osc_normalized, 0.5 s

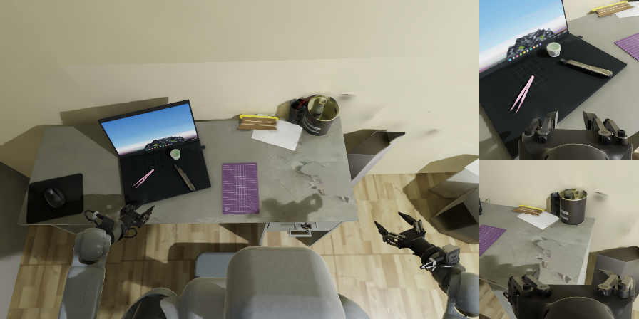R 288 -462 233, 75 29 -60, 35 -94 -2, 89. L 369 374 89, 66 -31 -69, -45 -89 -2, 42. Camera 47 17 1242, 41 1 -91, 1 -100 -1

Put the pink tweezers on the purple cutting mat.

[0.000, 0.000, 0.000, 0.000, 0.000, 0.000, -1.00, 0.316, 0.231, -0.031, 0.101, 0.173, -0.199, 0.06]
